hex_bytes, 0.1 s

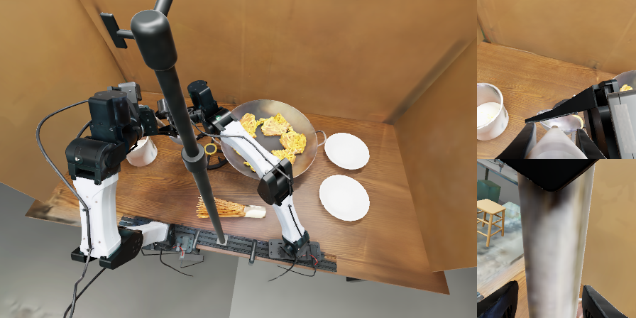R -271 564 461, -97 10 -22, -24 -33 91, 43. L -258 479 437, -2 48 88, 99 -12 9, 23. Camera 984, 0 86 51, 100 0 0

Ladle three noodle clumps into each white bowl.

7F0800809800800800A10800800800800800800FFF
